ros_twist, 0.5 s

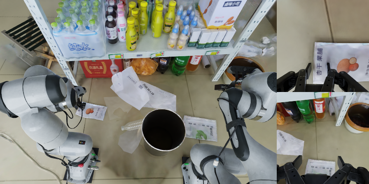R 348 -422 399, 49 -1 -87, 0 -100 1, 90. L 327 474 22, 0 -1 -100, -10 -99 1, 43. Camera -173 11 1138, 52 3 -85, 9 -100 2

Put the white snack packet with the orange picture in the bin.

right_twist: {linear: {x: 0.000, y: 0.000, z: 0.000}, angular: {x: 0.00, y: 0.00, z: 0.00}}
right_gripper: {position: 0.090}
left_twist: {linear: {x: 0.004, y: 0.005, z: 0.014}, angular: {x: -0.02, y: 0.00, z: 0.01}}
left_gripper: {position: 0.044}
